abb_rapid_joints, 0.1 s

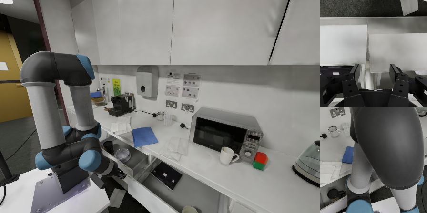R joints -289 -77 150 -146 -61 -293, 318 160 -19, -7 54 -84, -100 -2 7, 50. Camera 774 -135 585, -51 80 -31, 84 55 3
MoveAbsJ [-289.0,-77.4,149.5,-146.2,-60.9,-293.3], vmax, fine, tool0;
g_MoveTo 49.6;

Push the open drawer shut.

MoveAbsJ [-293.3,-64.9,149.8,-155.8,-58.1,-301.3], vmax, fine, tool0;
g_MoveTo 49.8;
